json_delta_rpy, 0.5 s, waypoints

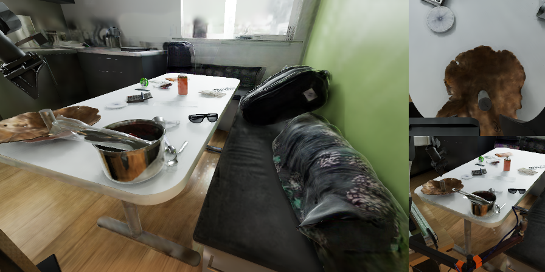R 330 264 149, 43 -2 -90, -7 -100 -1, 72. Camera 279 -505 315, 67 55 -50, 65 -76 4

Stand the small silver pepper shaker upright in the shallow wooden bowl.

{"arm": {"position": {"x": -12.3, "y": -12.5, "z": 15.7}, "rotation": {"roll": -1.4, "pitch": 1.5, "yaw": -0.5}, "grip": 0.99}}
